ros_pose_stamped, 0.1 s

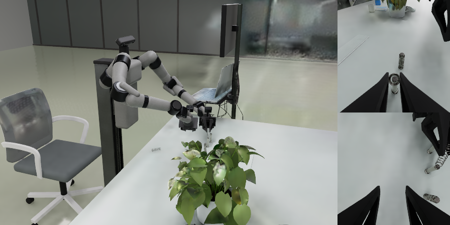R 422 -86 128, -11 63 -77, 99 17 0, 38. L 512 13 96, 28 -92 -27, -96 -29 -1, 16. Camera 851 -1664 828, -31 89 -34, 94 33 0
right_pose: {position: {x: 0.4217, y: -0.0864, z: 0.1282}, orientation: {x: -0.607, y: -0.718, z: -0.219, w: 0.261}}
right_gripper: {position: 0.0376}
left_pose: {position: {x: 0.5121, y: 0.0133, z: 0.0963}, orientation: {x: 0.640, y: -0.478, z: 0.485, w: 0.358}}
left_gripper: {position: 0.0164}

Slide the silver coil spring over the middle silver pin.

right_pose: {position: {x: 0.4132, y: -0.0889, z: 0.1260}, orientation: {x: -0.575, y: -0.753, z: -0.202, w: 0.247}}
right_gripper: {position: 0.0337}
left_pose: {position: {x: 0.5126, y: 0.0120, z: 0.0946}, orientation: {x: 0.642, y: -0.477, z: 0.483, w: 0.357}}
left_gripper: {position: 0.0106}
